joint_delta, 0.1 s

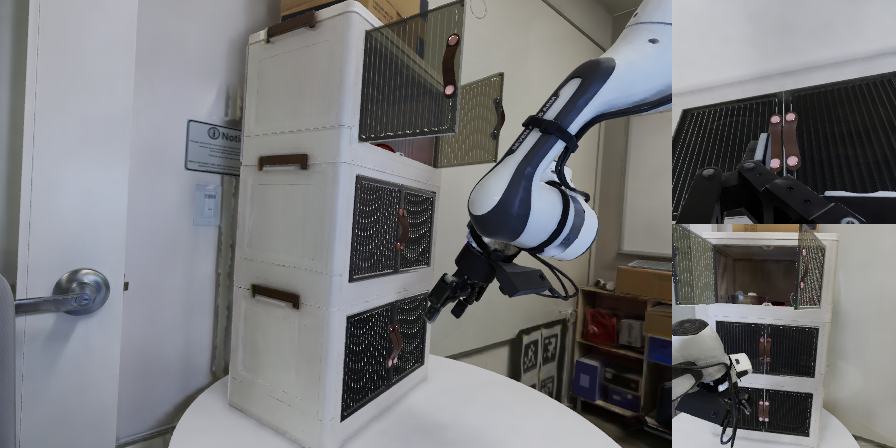R joints -20 20 21 -136 22 184 -29, 621 -17 252, 49 6 -87, -9 100 2, 88. Camera 154 571 440, 82 -57 -2, -57 -82 6

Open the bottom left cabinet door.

R467530522531493511473500
